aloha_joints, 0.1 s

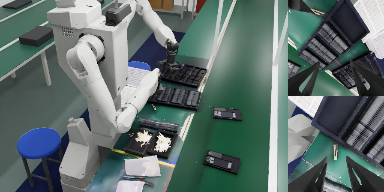R joints -30 -8 74 104 52 -44 94, 267 226 95, -13 21 -97, 80 61 2, 50. L joints 35 98 -62 -128 -11 -7 65, 316 406 191, -6 -7 -100, -77 64 0, 84. Camera 815 -1444 1299, -29 77 -56, 94 35 0
[0.607, 1.707, -1.089, -2.232, -0.187, -0.123, 1.127, 0.93, -0.523, -0.146, 1.295, 1.821, 0.902, -0.765, 1.637, 0.55]

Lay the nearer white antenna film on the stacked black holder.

[0.607, 1.707, -1.089, -2.232, -0.187, -0.123, 1.127, 0.93, -0.507, -0.164, 1.277, 1.841, 0.875, -0.747, 1.635, 0.56]
